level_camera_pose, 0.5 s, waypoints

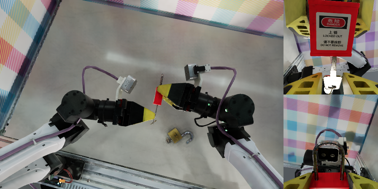R 54 467 141, -95 -6 31, 0 98 19, 38. L 26 476 74, 99 -5 -11, -6 -99 -13, 22. Camera 748, 1 96 27, 100 -1 0
R513617285405494531500598519038 L506619268599495489494401487022

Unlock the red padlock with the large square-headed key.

R514617285405494531500598519000 L507620270600496491495401488016
